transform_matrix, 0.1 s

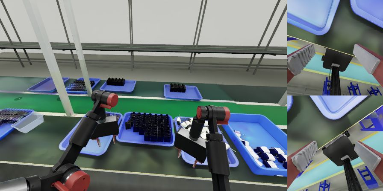R 468 -206 126, 0 0 -100, -62 -78 0, 70. L 543 206 145, 0 0 -100, 28 -96 0, 70. Base. Camera 101 0 709, 86 2 -51, 3 -100 1
right matrix: 0.785 -0.620 -0.004 0.468 -0.620 -0.785 0.001 -0.206 -0.004 0.002 -1.000 0.126; gripper: 0.070
left matrix: 0.960 0.282 -0.004 0.543 0.282 -0.960 0.001 0.206 -0.004 -0.002 -1.000 0.145; gripper: 0.070
base: 0.000 0.000 0.000

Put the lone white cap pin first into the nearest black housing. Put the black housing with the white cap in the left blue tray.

right matrix: 0.785 -0.619 -0.003 0.469 -0.619 -0.785 0.000 -0.206 -0.003 0.002 -1.000 0.126
left matrix: 0.960 0.281 -0.003 0.543 0.281 -0.960 0.001 0.206 -0.003 -0.002 -1.000 0.145
base: 0.010 -0.003 0.000
